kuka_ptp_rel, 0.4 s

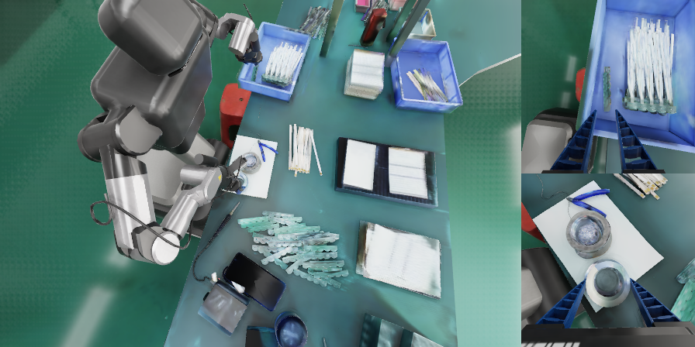R joints -37 -60 83 -133 -17 54 -53, 198 -79 53, 22 38 -90, 87 -50 0, 77. L joints 40 39 18 -143 20 100 -13, 77 491 135, -6 47 -88, 99 13 1, 33. Camera 404 -400 1038, -11 36 -93, 95 30 0

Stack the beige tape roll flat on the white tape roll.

R: PTP_REL {A1 0.48, A2 0.55, A3 0.26, A4 1.47, A5 0.55, A6 -0.94, A7 -0.17}
R: GRIP(35.5)
L: GRIP(33.5)
